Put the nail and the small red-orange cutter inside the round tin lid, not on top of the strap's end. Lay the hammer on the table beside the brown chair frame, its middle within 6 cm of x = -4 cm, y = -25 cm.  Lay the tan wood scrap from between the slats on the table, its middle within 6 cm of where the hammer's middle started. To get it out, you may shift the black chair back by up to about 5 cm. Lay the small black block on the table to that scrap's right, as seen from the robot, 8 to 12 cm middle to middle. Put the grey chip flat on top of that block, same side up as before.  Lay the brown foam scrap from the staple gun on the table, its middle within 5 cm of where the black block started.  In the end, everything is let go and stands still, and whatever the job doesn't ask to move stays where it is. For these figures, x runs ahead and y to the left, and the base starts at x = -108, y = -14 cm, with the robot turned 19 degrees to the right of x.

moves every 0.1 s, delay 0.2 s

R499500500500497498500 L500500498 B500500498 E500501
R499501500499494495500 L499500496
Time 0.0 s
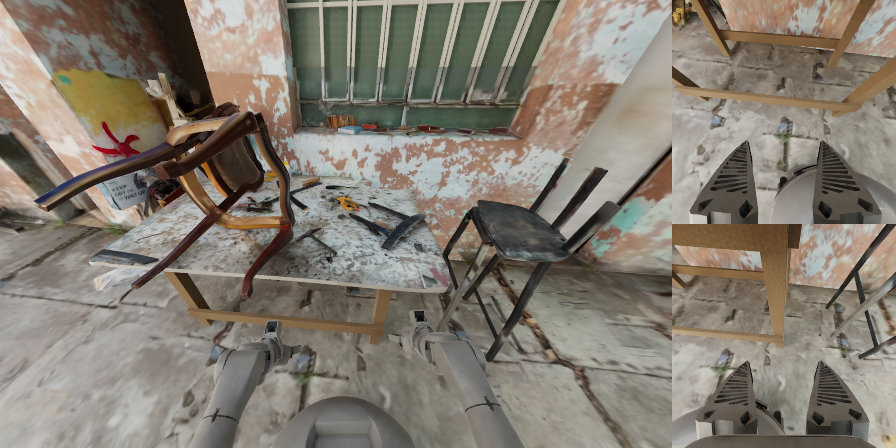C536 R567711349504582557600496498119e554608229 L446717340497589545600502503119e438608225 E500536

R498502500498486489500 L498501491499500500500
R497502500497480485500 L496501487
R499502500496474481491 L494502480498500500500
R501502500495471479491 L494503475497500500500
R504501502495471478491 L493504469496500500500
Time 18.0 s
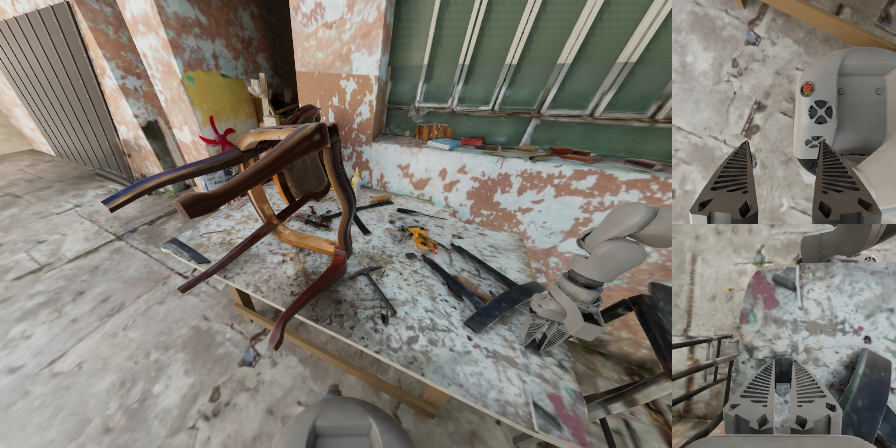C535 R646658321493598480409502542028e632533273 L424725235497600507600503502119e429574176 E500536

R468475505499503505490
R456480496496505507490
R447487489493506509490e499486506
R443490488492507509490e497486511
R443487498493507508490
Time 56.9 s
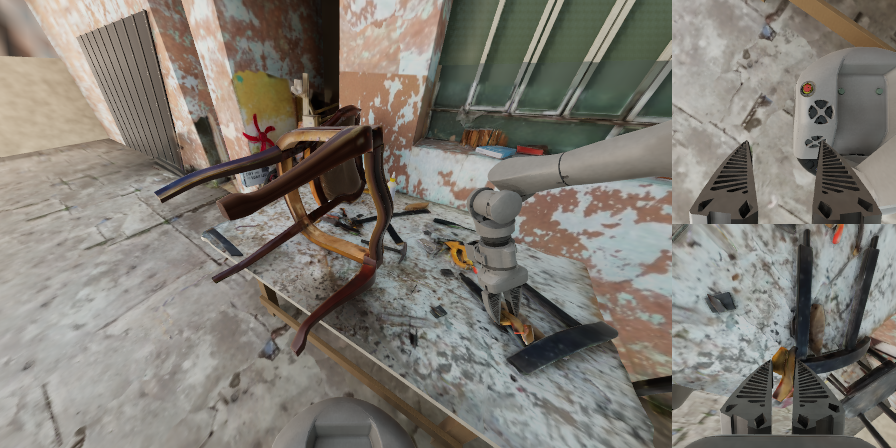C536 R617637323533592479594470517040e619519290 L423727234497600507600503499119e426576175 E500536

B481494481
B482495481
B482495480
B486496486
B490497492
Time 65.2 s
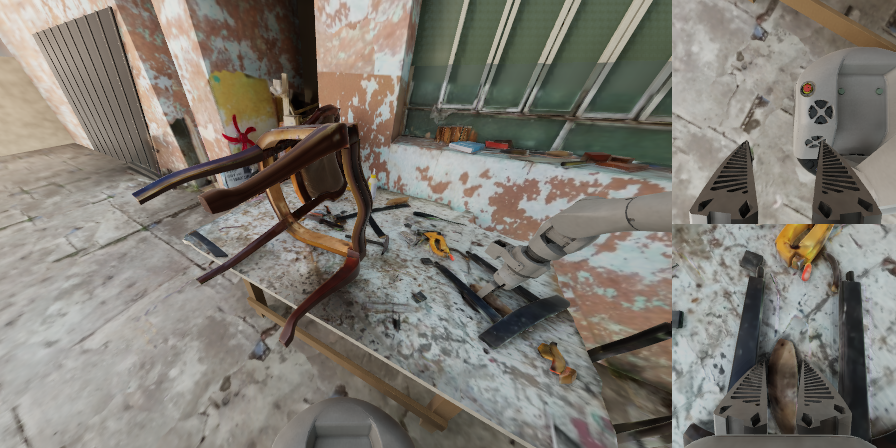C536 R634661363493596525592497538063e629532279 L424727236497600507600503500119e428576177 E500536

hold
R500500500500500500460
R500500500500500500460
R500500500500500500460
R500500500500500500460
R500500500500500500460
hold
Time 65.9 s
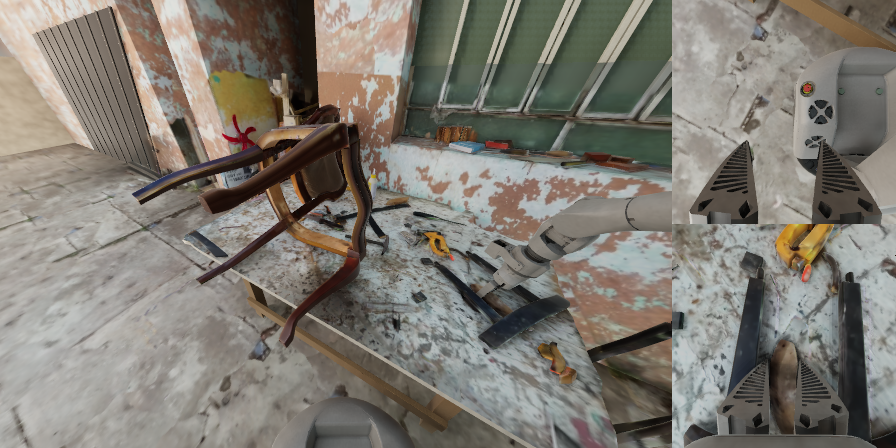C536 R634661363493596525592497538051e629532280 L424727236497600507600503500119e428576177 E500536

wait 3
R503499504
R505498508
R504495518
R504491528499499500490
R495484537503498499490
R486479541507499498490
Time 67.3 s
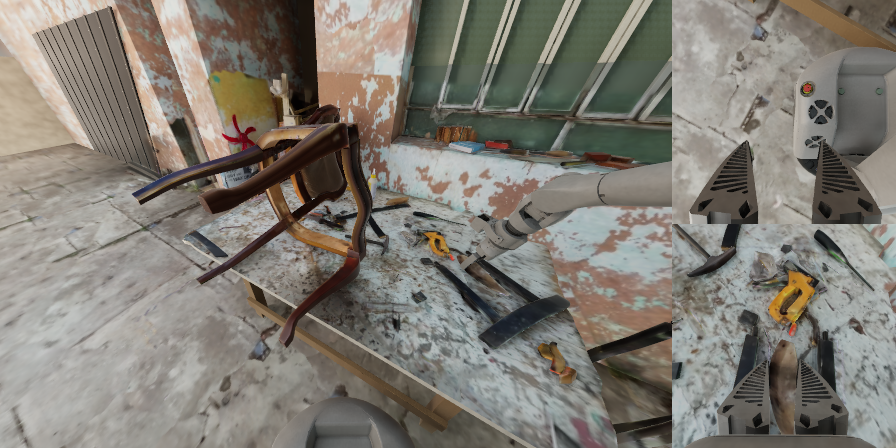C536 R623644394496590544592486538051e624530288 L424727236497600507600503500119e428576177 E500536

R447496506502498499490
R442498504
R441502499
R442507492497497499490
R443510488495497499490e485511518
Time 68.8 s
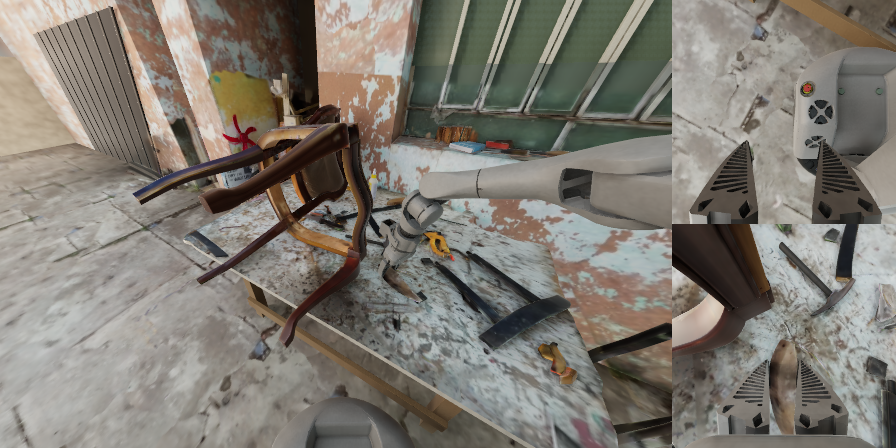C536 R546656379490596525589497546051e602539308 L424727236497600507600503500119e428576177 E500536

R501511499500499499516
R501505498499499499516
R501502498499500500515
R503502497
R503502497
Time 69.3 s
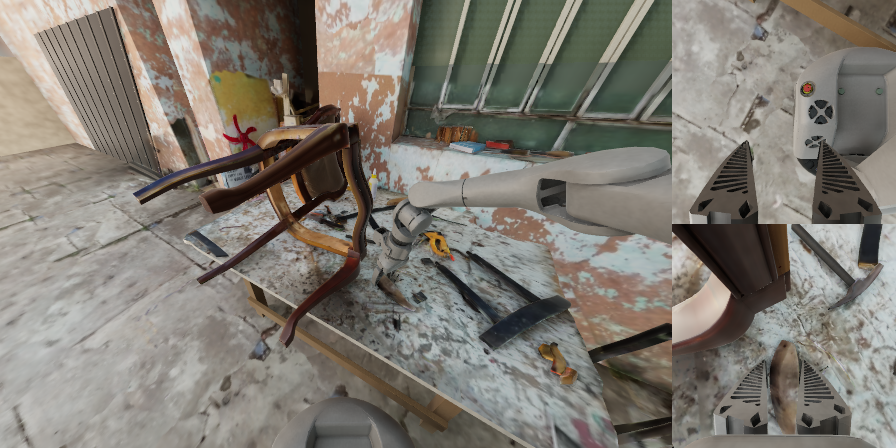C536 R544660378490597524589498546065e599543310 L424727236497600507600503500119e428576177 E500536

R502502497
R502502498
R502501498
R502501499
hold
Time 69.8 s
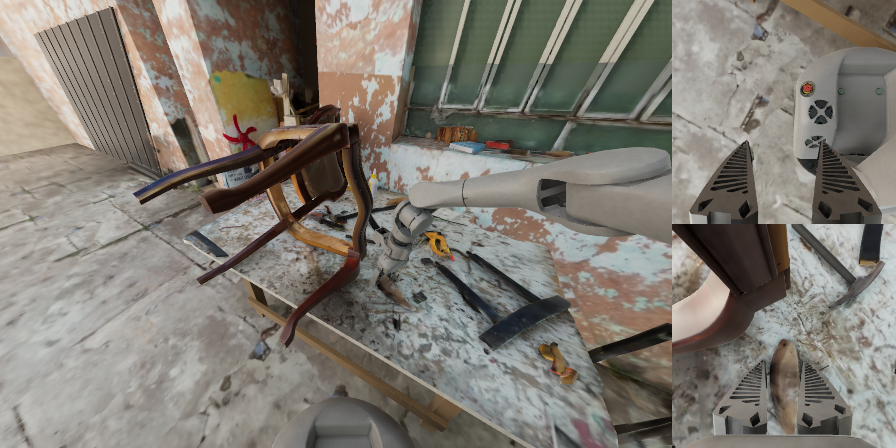C536 R544660378490597523589498546065e599543310 L424727236497600507600503500119e428576177 E500536

hold
hold
R500493499
R500486498
R500475502501497505500
R500469504502495510500
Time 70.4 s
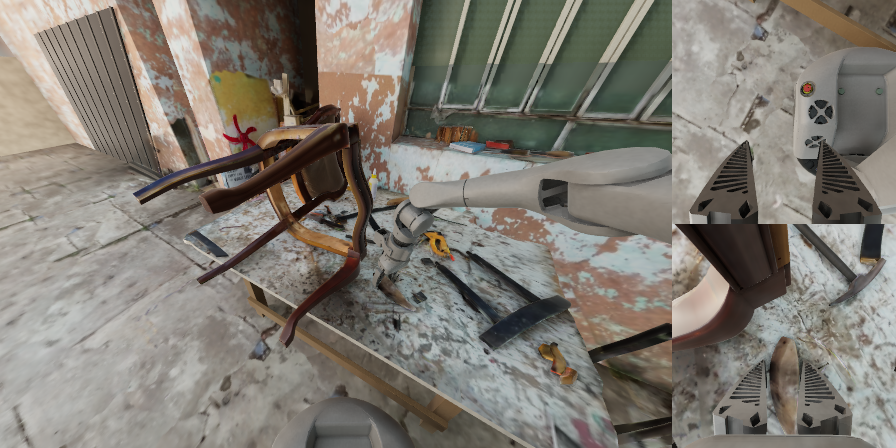C536 R545658376489597522588499548065e603541307 L424727236497600507600503500119e428576177 E500536

R501470507503494514495
R500475507504493516495
R500478508505490514494
R501480509505487512500
R503484508507482508500
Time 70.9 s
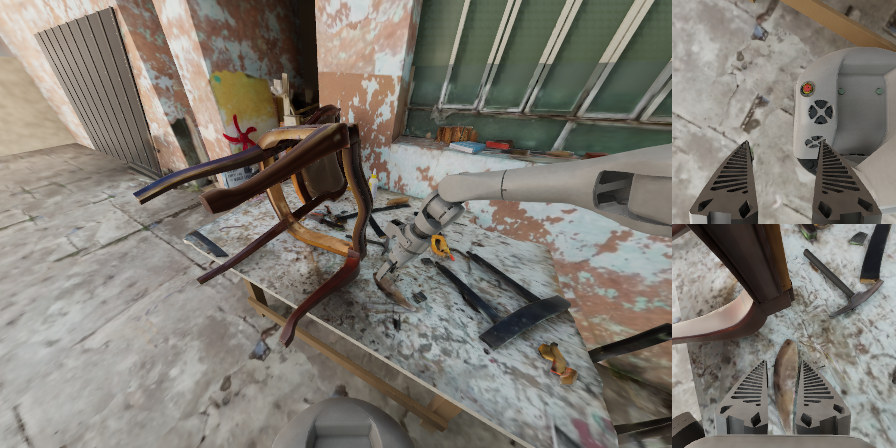C536 R546647377464590523577515562058e613538301 L424727236497600507600503500119e428576177 E500536

R506487509509478505500e511502489
R505488509511474502500e508503491
R506492508512471500500
R507494506512469498495
R507493508513469497495
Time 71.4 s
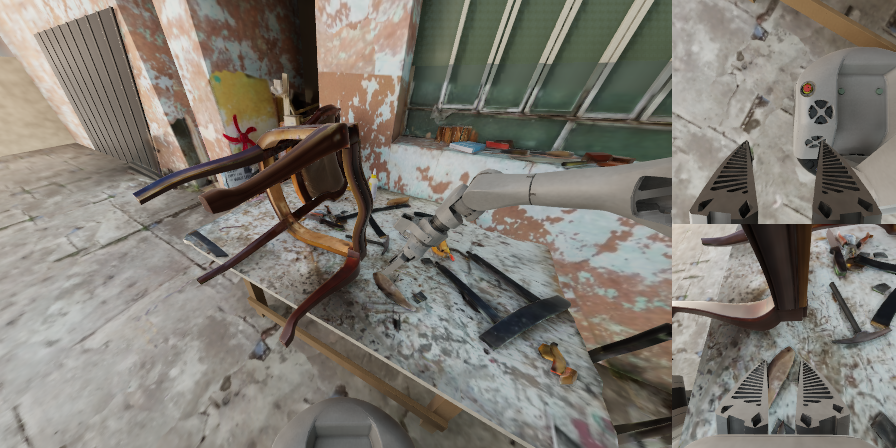C536 R550644379452586518545506589058e617538296 L424727236497600507600503500119e428576177 E500536

R506493510513468497500
R507495509513468496500
R507498507512468495500e493510506
R507500505511468494500e490512508
R507504503510468493500
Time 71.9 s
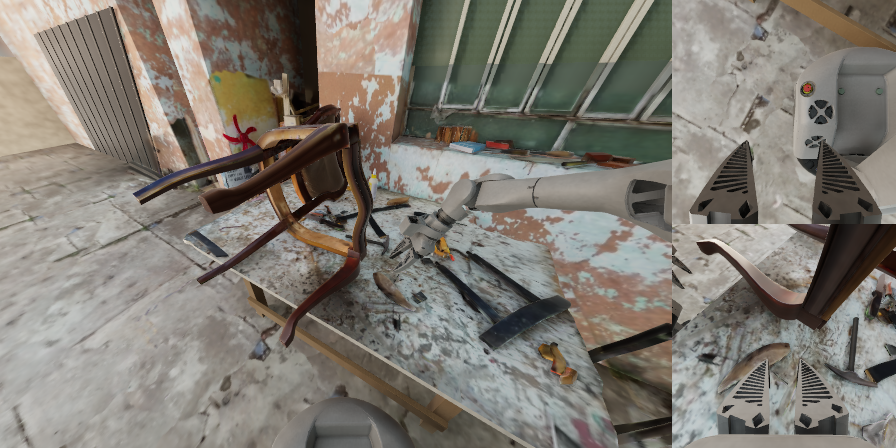C536 R556642382452587509488483598053e615540298 L424727236497600507600503500119e428576177 E500536

R507505503509468491500
R505506504507468487500
R504508504506469483500
R502512502502476480500
R501512502500483479500
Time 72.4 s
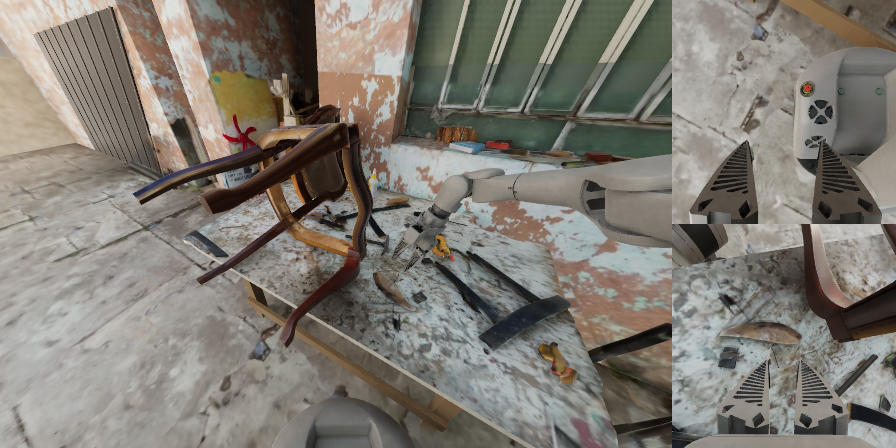C536 R564647383470596499434481572053e605543305 L424727236497600507600503500119e428576177 E500536

R498507504500490484500
R497503504500495490500
R499499504500498495500
R499498503
hold
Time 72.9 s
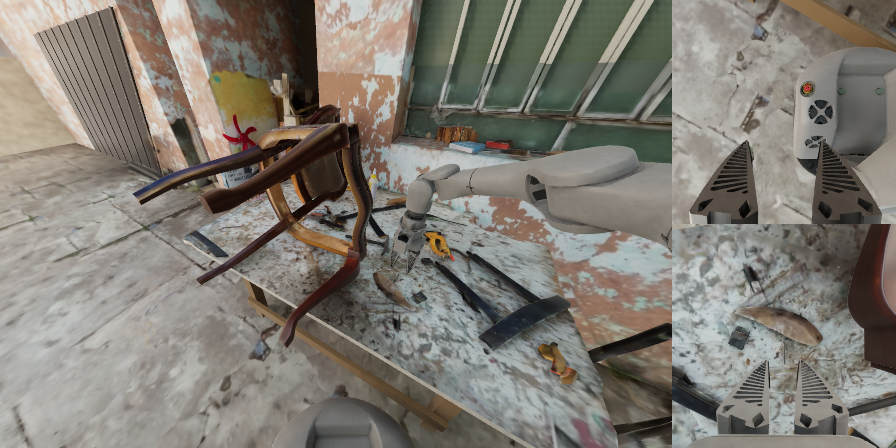C536 R564652384495600495420499560053e594543312 L424727236497600507600503500119e428576177 E500536

hold
hold
R498504498500500500482
R496509495500500500482
R495519494501500500479
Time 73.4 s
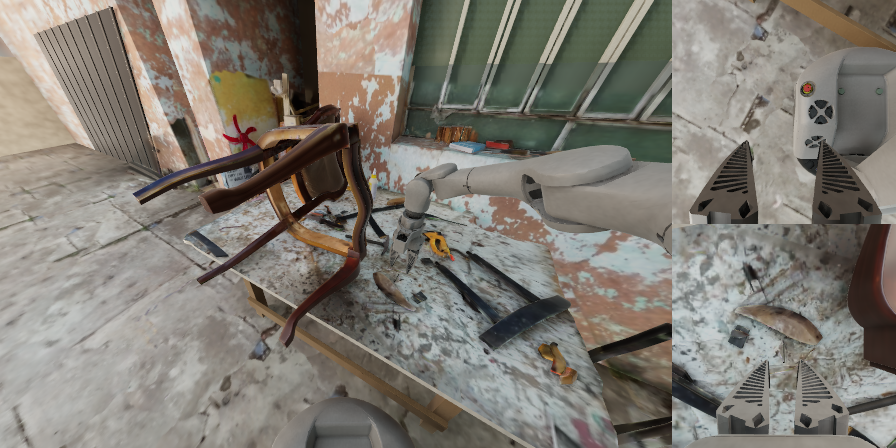C536 R564652384496600495420500560037e593544312 L424727236497600507600503500119e428576177 E500536

R496526494501500500487
R497522495500500500494
R497516498
R499509501
R498504500
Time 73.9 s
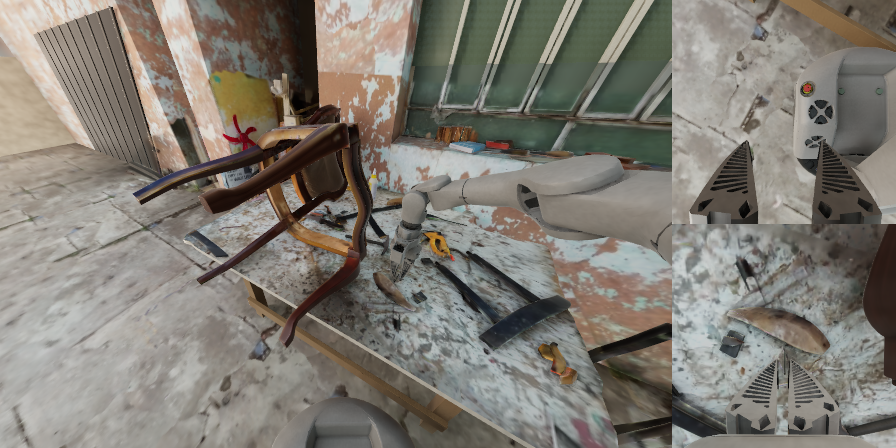C536 R563661382496600495420500560019e593546312 L424727236497600507600503500119e428576177 E500536

R498501500
hold
hold
hold
hold
hold
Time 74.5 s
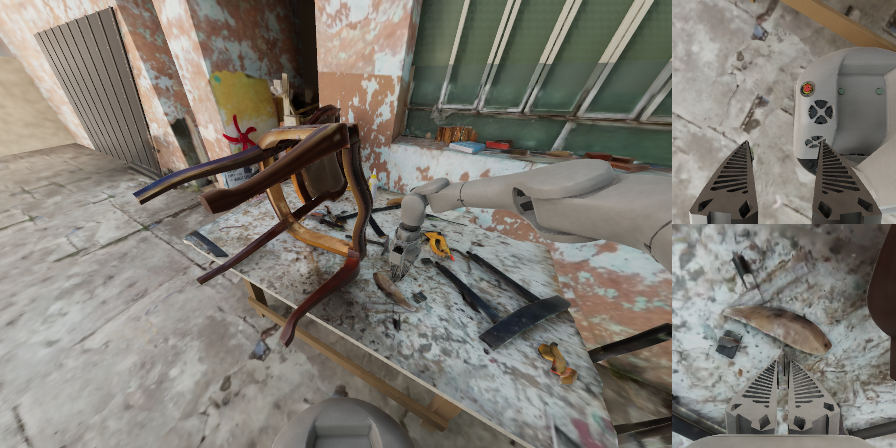C536 R563662382496600495420499560019e592547312 L424727236497600507600503500119e428576177 E500536

hold
hold
hold
hold
R500501500
hold
hold
hold
hold
hold
R500501500
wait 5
R500501500500500500481
R500501500500500500481
hold
hold
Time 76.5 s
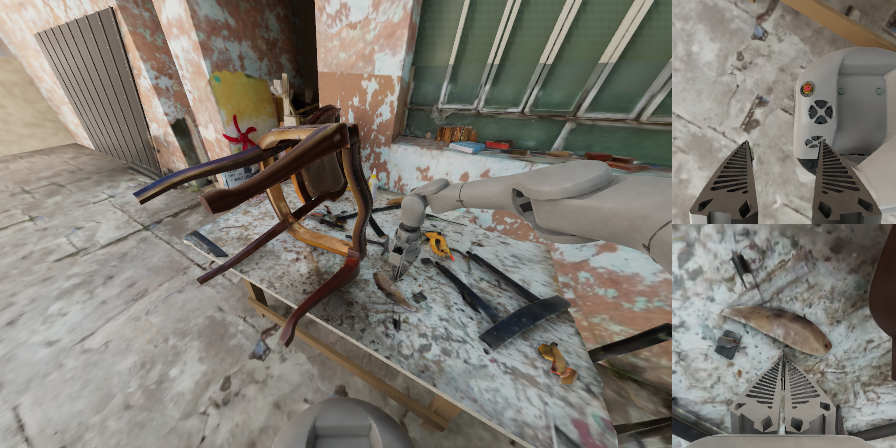C536 R563662382496600495420499560003e593547312 L424727236497600507600503500119e428576177 E500536

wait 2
R498496498
R496490497
R495479505502502502498
R497470513503504503498
R499469523505506505498
R499471530506508506498
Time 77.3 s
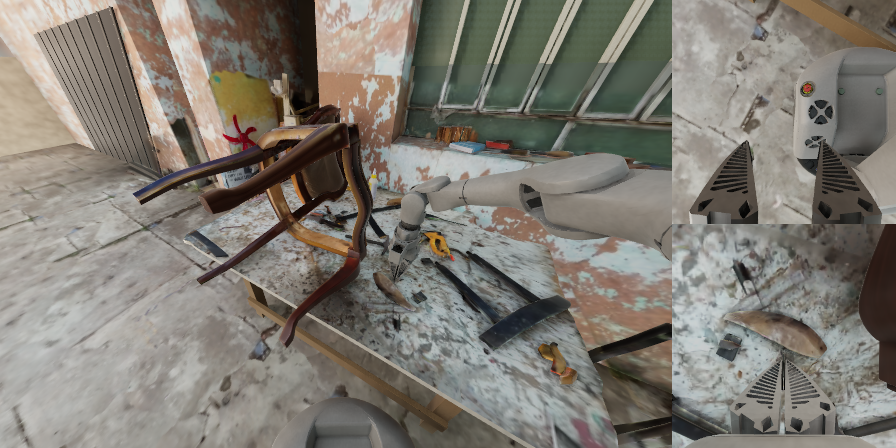C536 R561656383493600498421496562003e595544311 L424727236497600507600503500119e428576177 E500536

R501474533506509506498
R502474534506508505498
R504477535506509504498
R504479535506509503498
R508485536507510501498
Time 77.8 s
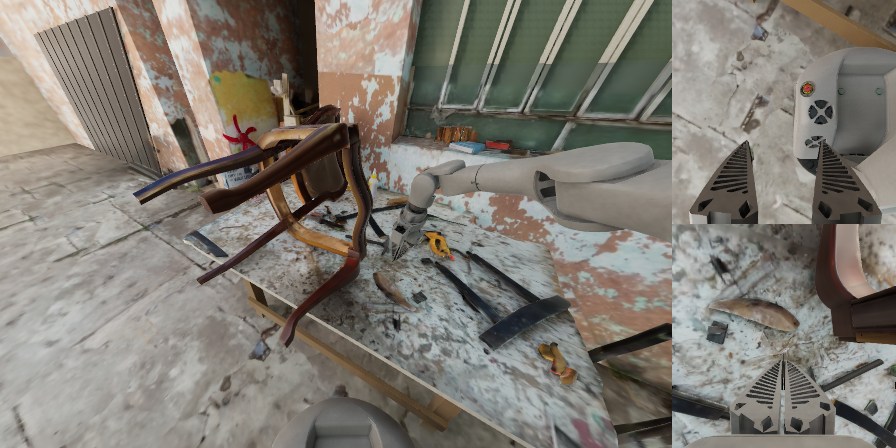C536 R562646397485599508431484570003e596542312 L424727236497600507600503500119e428576177 E500536

R510489535508510499498
R512493534508511497498
R515495535508511495498
R517498532508511493498
R517501528509510492498
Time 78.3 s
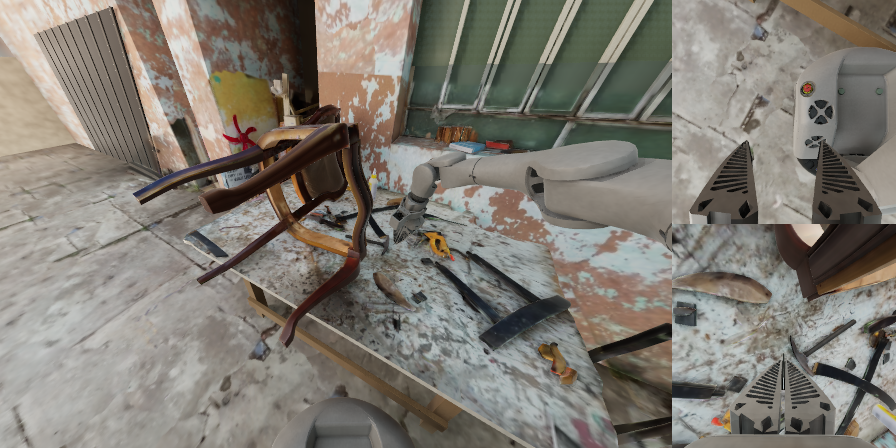C536 R568641415491597523443476579003e591542313 L424727236497600507600503500119e428576177 E500536

R518502522508509491498
R517503517507508490498
R517504514506508489498
R516505510506507488498e483513502
R518505506505506486498
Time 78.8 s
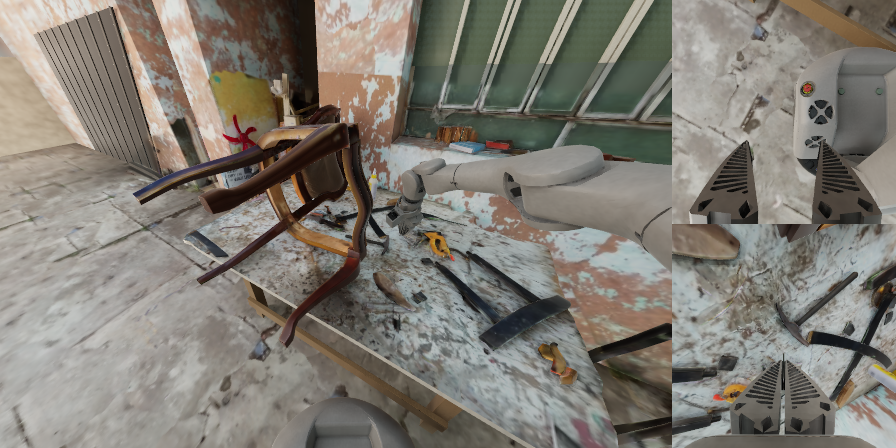C536 R578642427515591538452473584003e584545315 L424727236497600507600503500119e428576177 E500536

R518508500504506485498
R514506499503505487498
R509505499503504491498
R505502499501502495498
R503501498
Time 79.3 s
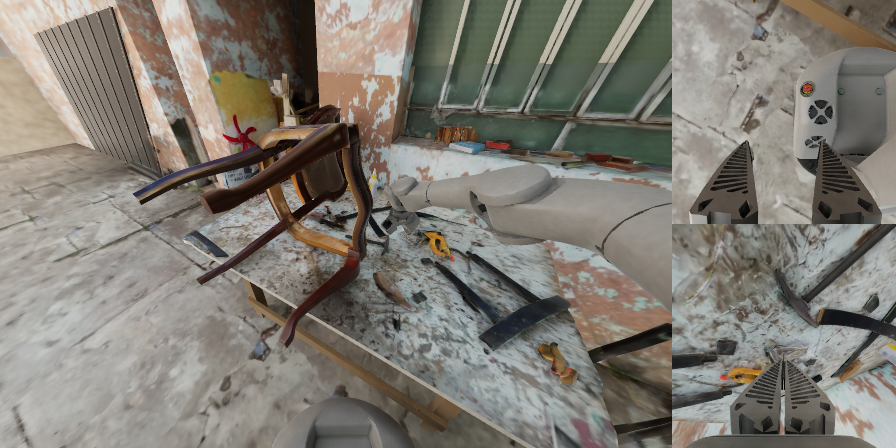C536 R585644428536583542453477586003e577551315 L424727236497600507600503500119e428576177 E500536

R502500498
R502501498
R502500498
R502500498
hold
hold
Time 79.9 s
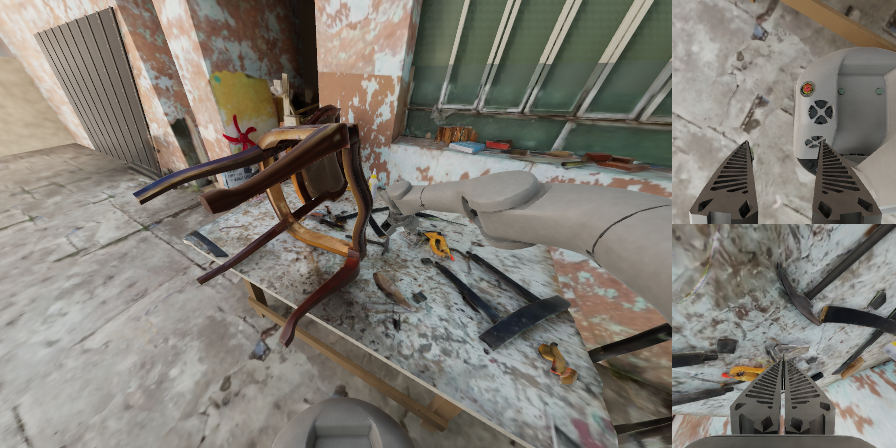C536 R585644428537583541454478586003e576552315 L424727236497600507600503500119e428576177 E500536

hold
R510499493501502500498 B502501506
R520499486 B506504511
R526497484501503500498 B510506516
R525495486501503501498 B514508518
R523495486501503501498 B517509519
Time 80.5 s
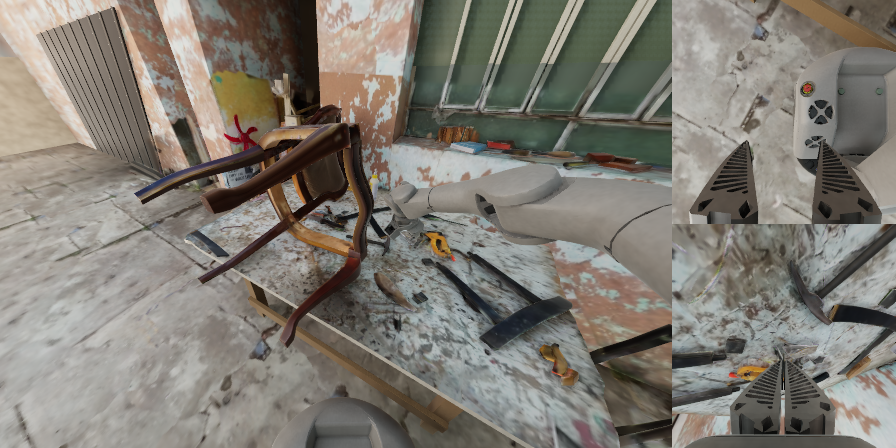C536 R590645423538583540455478587003e583548316 L423727235497600507600503502119e428576177 E500536

R524496485501503500498 B518509520
R524496485501503500498 B518509520
R523496485 B518509520
R523496485501503500498 B518509519
R523496484501503500498 B518509519
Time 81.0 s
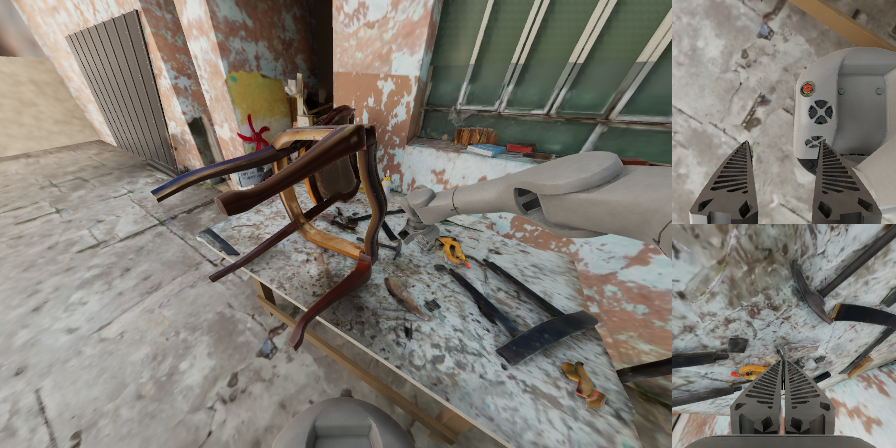C536 R596649416540583538459479589003e590547314 L418731238497600507600503501119e423580179 E500536

R522497483501503500498 B518509519
R522497483501503501498 B519510519
R521496484501503501498 B519510520
R522496484 B519510519
R521496483501503500498e520499485 B519509519
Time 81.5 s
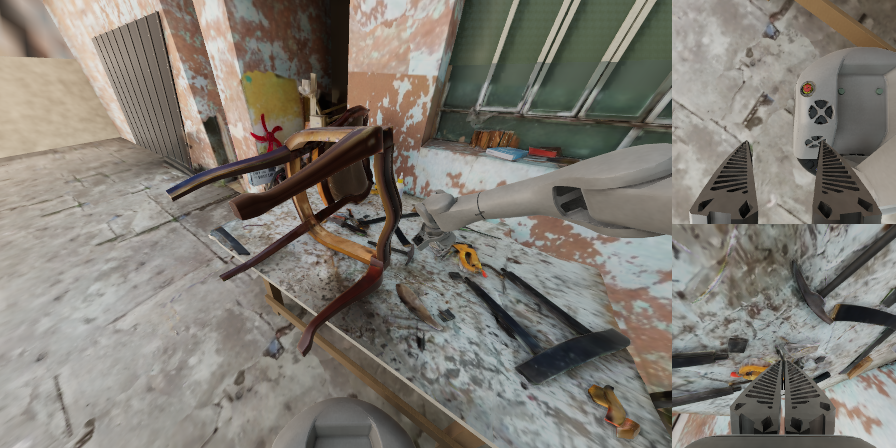C536 R609644409541584536464479591003e603539311 L421726239497600507600503502119e426575180 E500536

R521496482501503500498e518500484 B518509519
R521500479500503501498 B518509519
R522500478500503500498 B518509520
R521497482501503500498 B518509520
R520497482501503500498 B518509520
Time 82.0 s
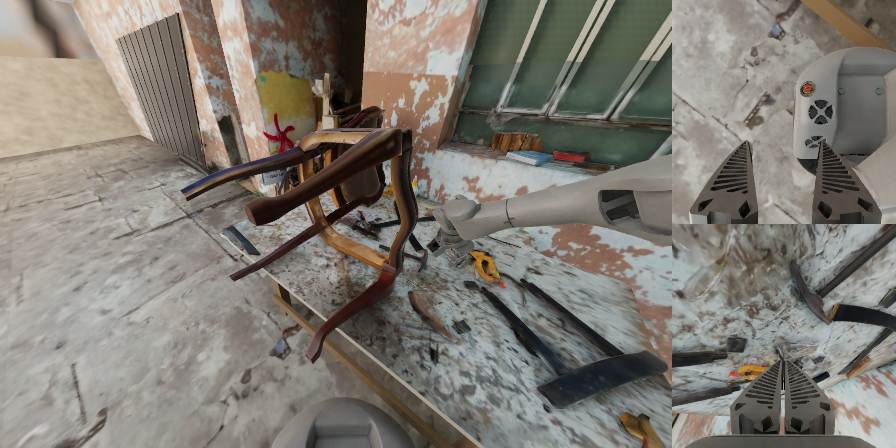C534 R618642398543583534467479592003e610536304 L419724239497600507600503502119e425573180 E500536

R520497482501503500498 B518509520
R519497481501503501498 B518509519
R519497481501503501498 B518509519
R520496482502503500498 B519509519
R519497482502503500498 B519509519
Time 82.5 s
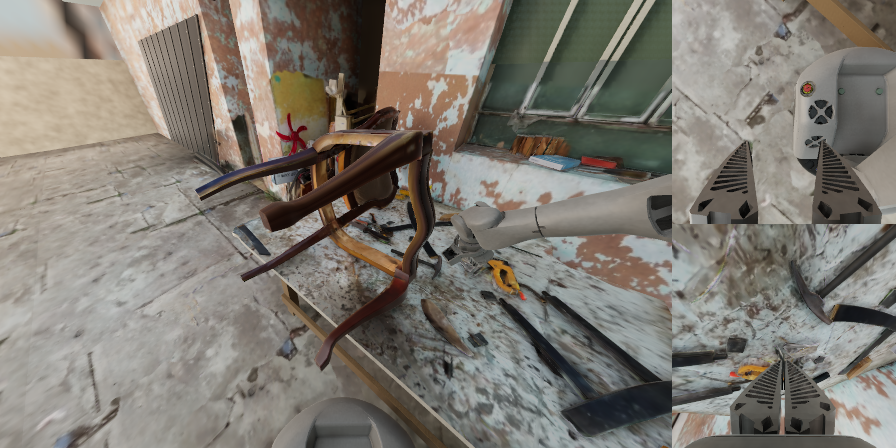C536 R633643381545584532472479594003e622535290 L424725232497600507600503502119e430574174 E500536

R518497481 B519509520
R518497481501503501498 B519509520
R518496481501503501498 B518509520
R518496480501503500498 B518509519
R518497479501503500498 B518509519
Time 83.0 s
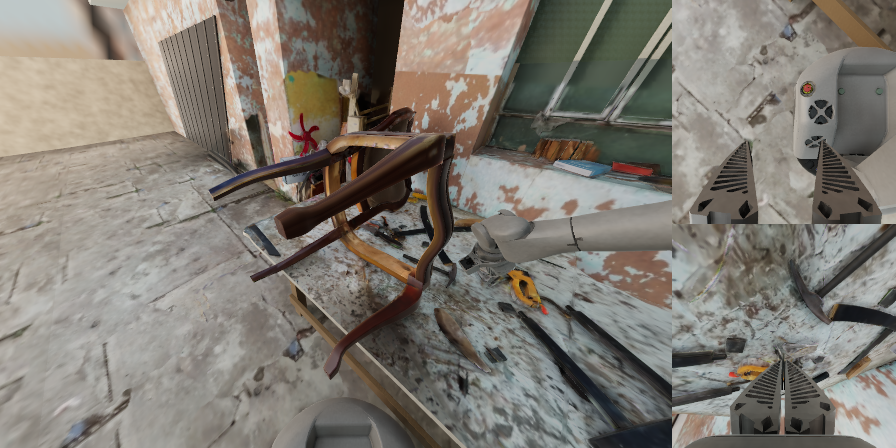C537 R640648379546583531475478594003e627539287 L423730237497600507600503504119e430579179 E500536

R518497479501503500498e509505475 B518509519
R517497479501503500498e508506474 B518509519
R516500476500504501498 B519509520
R516501475500503501498 B519509520
R516498478500503501498 B519509520
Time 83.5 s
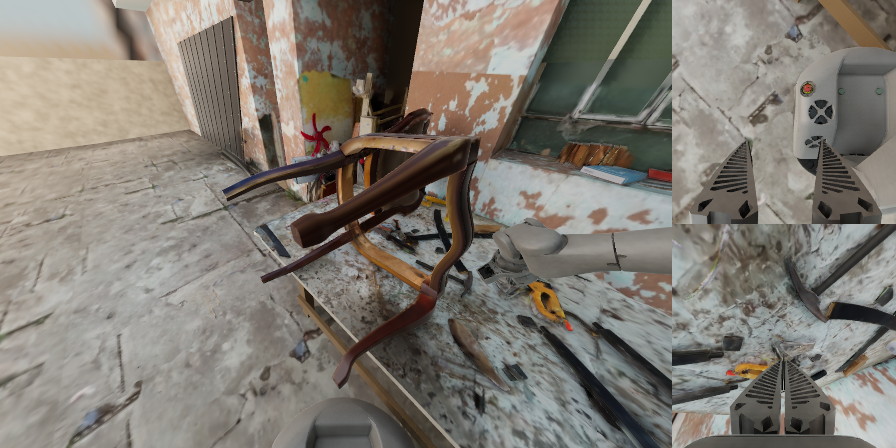C536 R649645361548583528482478596003e629537270 L420727236497600507600503501119e425576177 E500536

R508498488 B514507514
R502498499 B510505508
R499499502 B506503504
hold
hold
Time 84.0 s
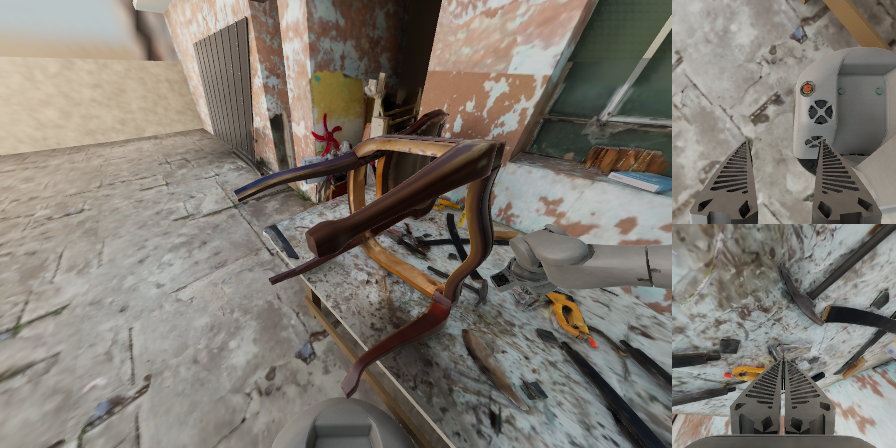C536 R655643354549583526486478597003e632537263 L421726237497600507600503500119e426575178 E500536

hold
hold
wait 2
R498500506501499502498
R497500512502499503498
R495499524503500506498
